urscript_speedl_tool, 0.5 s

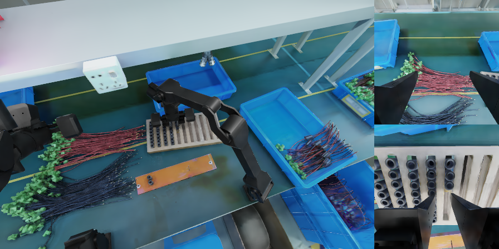R -60 658 367, 3 100 -2, 99 -2 16, 25. L -407 433 243, -22 66 72, 96 -1 29, 86. Camera 715, 0 87 49, 100 0 0

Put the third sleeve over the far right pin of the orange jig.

speedl(in_tool([0.010, 0.013, 0.008, 0.00, 0.00, 0.00]), a=5) # right
rq_move(183) # right
speedl(in_tool([0.000, 0.000, 0.000, 0.00, 0.00, 0.00]), a=5) # left
rq_move(0) # left
